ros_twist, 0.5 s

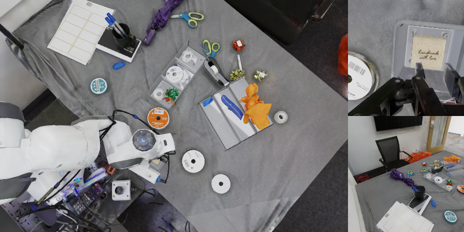R 302 -228 116, 1 -5 -100, -23 97 -5, 31. Camera 264 -367 1351, 17 16 -97, 70 -72 0

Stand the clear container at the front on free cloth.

twist: {linear: {x: -0.010, y: 0.057, z: 0.014}, angular: {x: -0.13, y: -0.02, z: 0.00}}
gripper: {position: 0.030}
